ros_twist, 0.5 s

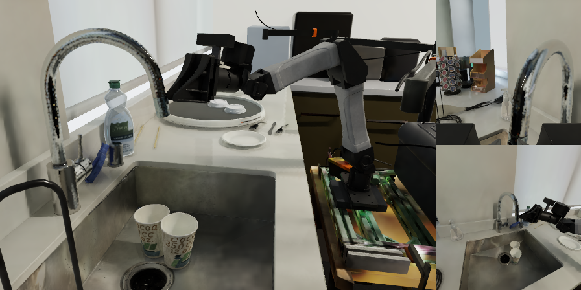R 478 315 244, 52 84 19, 85 -52 -2, 21. Camera 280 972 403, 15 -92 -36, -99 -16 1

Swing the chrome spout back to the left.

twist: {linear: {x: -0.013, y: 0.120, z: 0.000}, angular: {x: 0.03, y: -0.03, z: -0.14}}
gripper: {position: 0.021}
